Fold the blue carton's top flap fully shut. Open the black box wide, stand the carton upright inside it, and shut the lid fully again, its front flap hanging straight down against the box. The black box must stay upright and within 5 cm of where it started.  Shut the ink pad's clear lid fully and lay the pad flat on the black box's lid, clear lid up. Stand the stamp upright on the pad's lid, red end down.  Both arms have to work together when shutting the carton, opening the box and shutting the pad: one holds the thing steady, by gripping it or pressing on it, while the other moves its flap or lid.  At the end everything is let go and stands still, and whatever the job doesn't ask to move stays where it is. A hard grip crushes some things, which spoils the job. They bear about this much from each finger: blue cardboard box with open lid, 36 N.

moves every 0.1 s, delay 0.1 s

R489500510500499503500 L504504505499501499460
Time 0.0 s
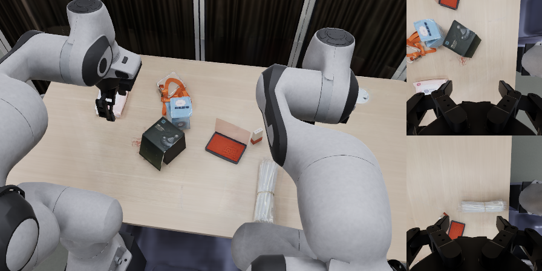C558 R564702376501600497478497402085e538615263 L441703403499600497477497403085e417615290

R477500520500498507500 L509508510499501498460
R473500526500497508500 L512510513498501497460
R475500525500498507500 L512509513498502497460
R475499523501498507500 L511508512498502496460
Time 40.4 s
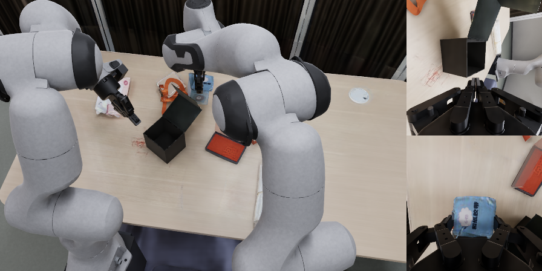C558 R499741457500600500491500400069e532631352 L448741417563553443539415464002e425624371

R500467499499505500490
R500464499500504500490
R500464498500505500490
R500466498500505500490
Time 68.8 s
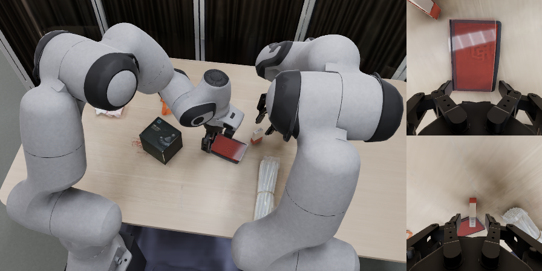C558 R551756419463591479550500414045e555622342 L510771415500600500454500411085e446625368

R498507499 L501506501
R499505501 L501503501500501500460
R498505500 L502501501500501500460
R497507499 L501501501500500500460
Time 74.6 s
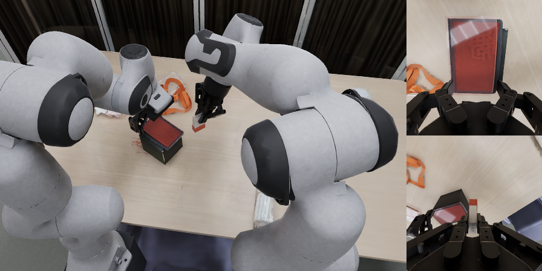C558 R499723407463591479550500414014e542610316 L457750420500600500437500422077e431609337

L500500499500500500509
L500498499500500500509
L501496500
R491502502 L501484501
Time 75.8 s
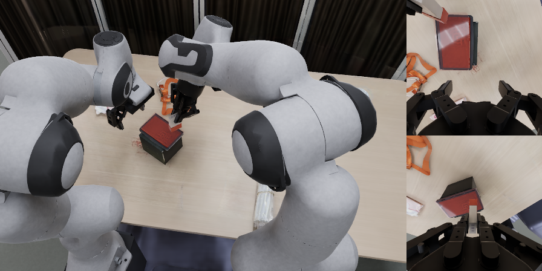C558 R477727410463590478551500414014e538613324 L441732414499600500437500422085e430609314

R484504505 L491491496
R483504505 L493493497
R478507505 L489491496
R483507503 L491492497
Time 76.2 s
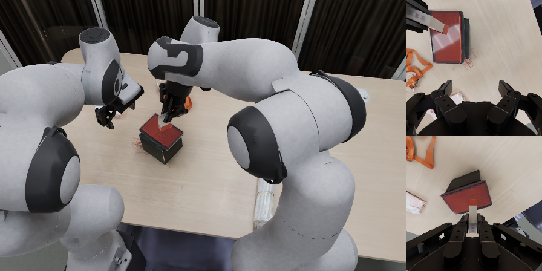C558 R471729411463590478551500414014e537615328 L437729412499600500437500422085e430609308

R493507503 L498496499
R496508503 L501498501
R496510502 L501499501
R496508502 L501499501
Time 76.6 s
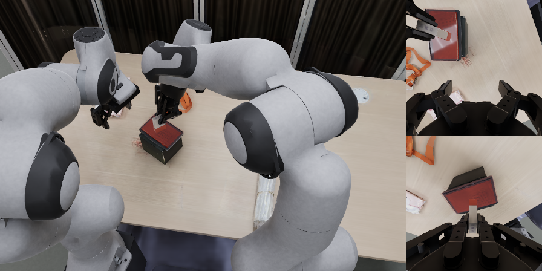C558 R467732412463590478550500414014e535616331 L436728411499600500437500422085e430610306

R498506502 L501499501
R499506501 L501499501
R499508501 L502499501
R499508501
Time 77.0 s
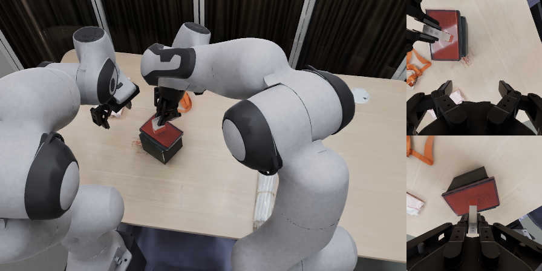C558 R467735412463590478550500414014e535617333 L436728412499600500437500422085e429610306

R500505501
R500502501
R500502501
R500502501
R500502501
R500502501
R500502501
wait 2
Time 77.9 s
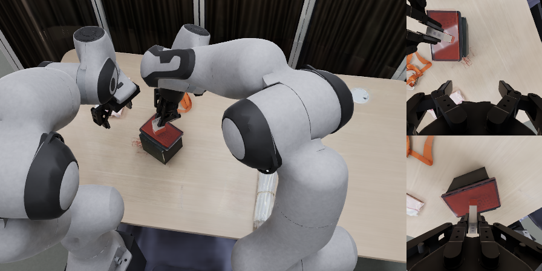C558 R467735412463591478550500414014e535617333 L436728412500600500437500422085e429610306

hold
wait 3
R500502500500500500530
R500501500500500500530
R500501500500500500530
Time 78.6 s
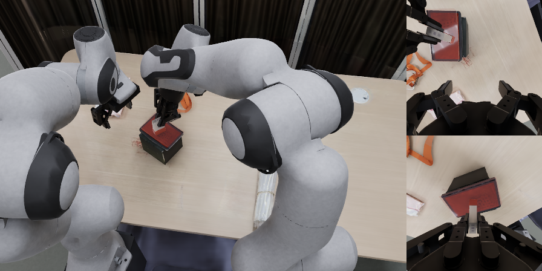C558 R467736412463591479550500414018e535617333 L436728412500600500437500422085e429610306

R500499500500500500521
R504486503500500500512
R509476505
R511469505499500500540
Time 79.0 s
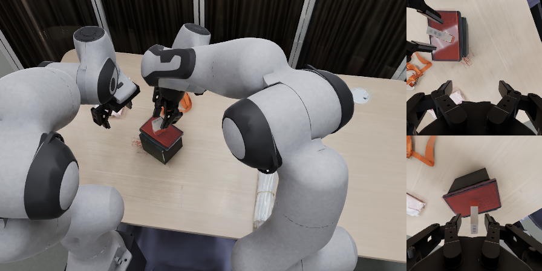C558 R468733413463591479550500414043e535617333 L436728412500600500437500422085e429610306

R509472503499500499540
R503474501499500499540
R500471499500500500534
R500473499500500500526
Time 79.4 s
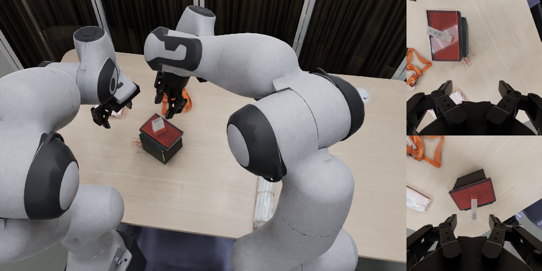C558 R470721415464591479550500414063e537615328 L436728412500600500437500422085e429610306

R501477499499500500517
R500490499499500500508
R501497500
hold
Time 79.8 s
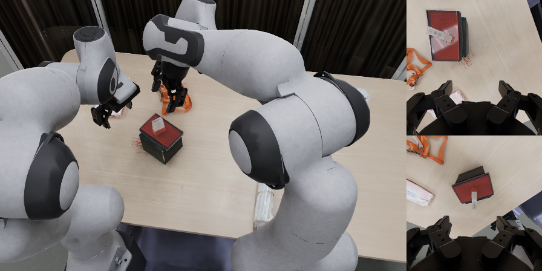C558 R470714415464591478551500414085e537613325 L436728412500600500437500422085e429610306

hold
hold
hold
hold
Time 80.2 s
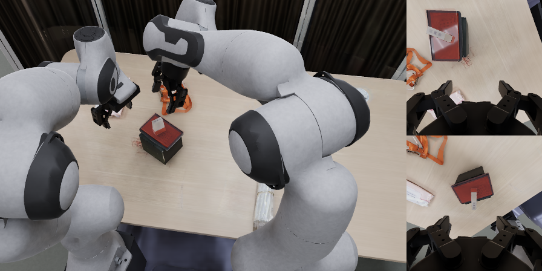C558 R470714415464591479550500414085e537613325 L436728412500600500437500422085e429610306

hold
hold
hold
hold
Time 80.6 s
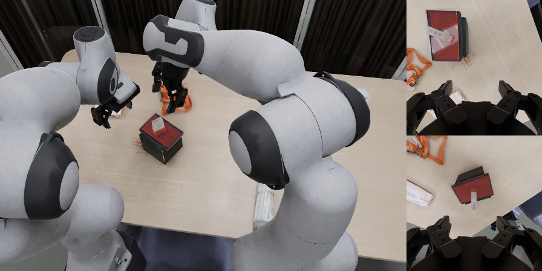C558 R470714415464591479550500414085e537613325 L436728412500600500437500422085e429610306

hold
hold
hold
hold
